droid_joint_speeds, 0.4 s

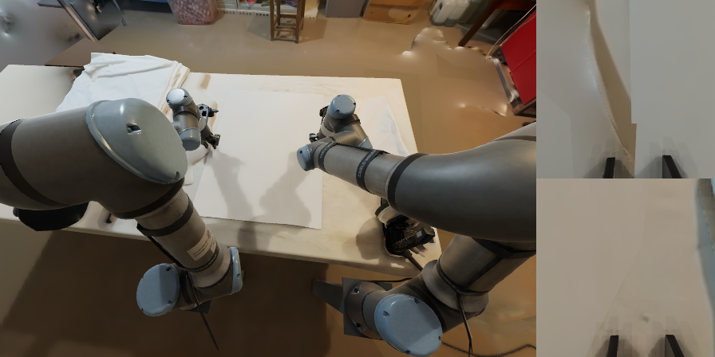R joints -61 -117 -110 -33 84 30, 609 -147 13, 21 0 -98, -4 -100 -1, 36. L joints -69 -112 -115 -39 88 22, 565 364 14, 9 0 -100, -3 -100 0, 37. Camera 78 3 769, 41 9 -91, 11 -99 -5

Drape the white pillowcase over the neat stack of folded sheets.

[0.00, 0.00, 0.00, -0.01, 0.00, 0.00, 1.00, 0.00, 0.00, -0.01, 0.01, 0.00, -0.02, 1.00]
